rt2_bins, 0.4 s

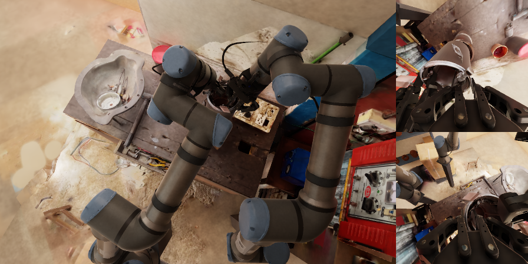R 558 -177 511, -18 40 -90, 85 52 6, 24. L 649 -138 514, 18 -41 -90, 85 53 -7, 25. Camera 291 -17 1248, 26 -4 -97, -15 -99 0

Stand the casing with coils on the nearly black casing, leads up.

0 133 129 128 128 128 128 255 133 129 128 128 128 128 255
